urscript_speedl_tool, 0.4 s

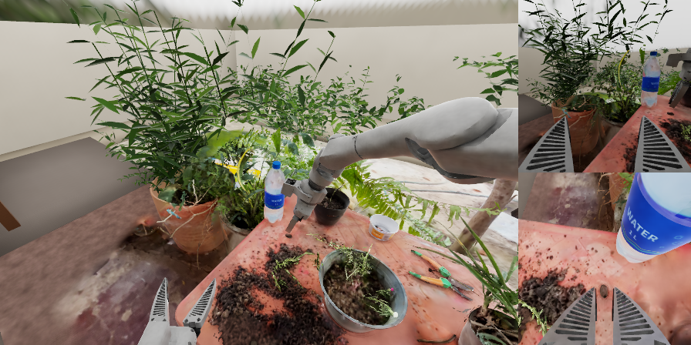R 124 629 582, -25 96 13, 47 0 88, 27. L -184 548 309, 0 14 99, 100 0 0, 119. Base. Camera 685, 0 54 84, 100 0 0

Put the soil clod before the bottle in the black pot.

speedl(in_tool([-0.008, -0.005, 0.047, 0.01, 0.00, 0.01]), a=5) # right
rq_move(198) # right
speedl(in_tool([0.000, 0.000, 0.000, 0.00, 0.00, 0.00]), a=5) # left
rq_move(2) # left
set_base([0.000, 0.000, 0.000])
